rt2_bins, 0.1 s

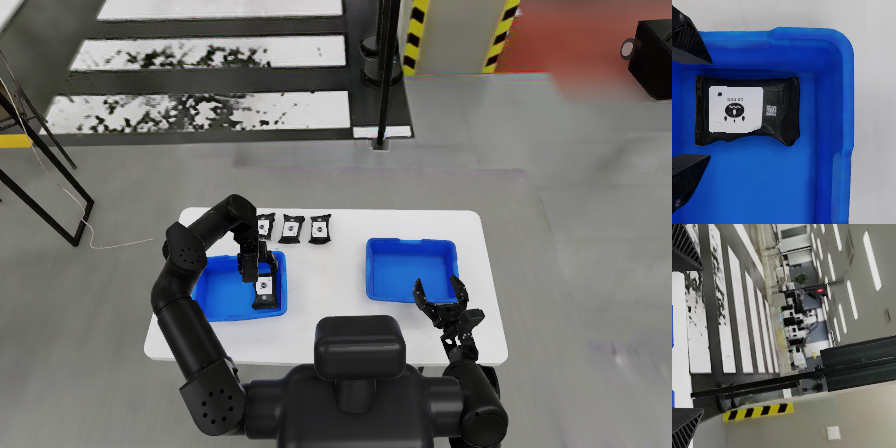R 403 -261 257, 99 17 0, 17 -97 -18, 104. L 480 275 112, -5 0 -100, -8 100 0, 76. Camera -121 27 1334, 55 0 -84, -1 -100 0

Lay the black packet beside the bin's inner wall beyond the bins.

0 128 128 128 128 128 128 0 128 128 123 128 128 128 68
